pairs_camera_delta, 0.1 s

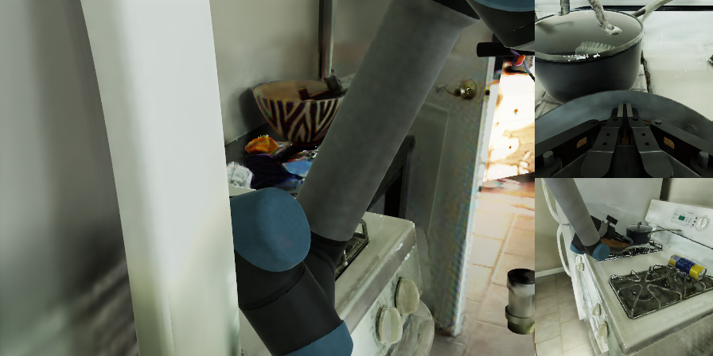R -215 135 753, -77 32 55, 47 -31 83, 1. Camera 467, 0 -94 -35

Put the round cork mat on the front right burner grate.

position x=+3 y=+5 z=+0 rotation rx=+0.0 ry=+0.1 rz=-0.2 grip=-1
